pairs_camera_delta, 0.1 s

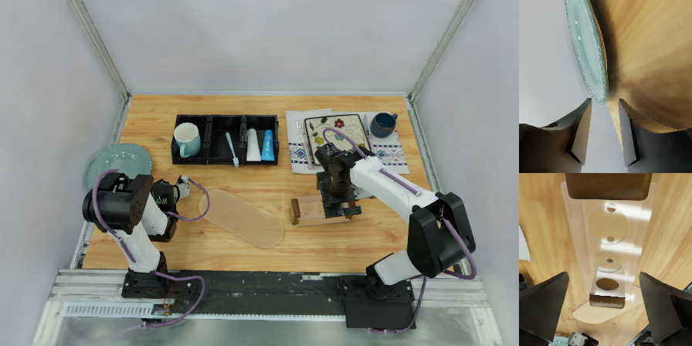R 194 85 939, 11 41 91, 11 90 -42, 84. L -391 68 1024, -55 -43 72, 25 74 63, 34. Camera 947, -1 -51 -86

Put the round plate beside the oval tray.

R: position x=+0 y=+2 z=+4 rotation rx=-0.8 ry=+0.5 rz=-0.4 | L: position x=-7 y=-8 z=+6 rotation rx=+0.5 ry=-0.8 rz=-1.0 grip=-1
